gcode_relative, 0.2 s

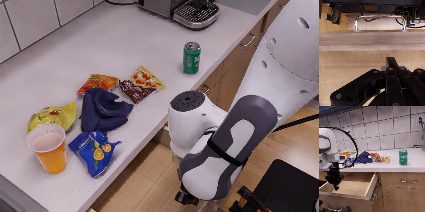R 296 12 149, -12 -1 -99, -4 100 0, 0. Camera 93 427 949, 43 -56 -71, -79 -61 0

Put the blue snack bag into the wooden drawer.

G91 G1 X24.6 Y1.3 Z36.9 A0.2 B-1.8 C-0.5 S0.3
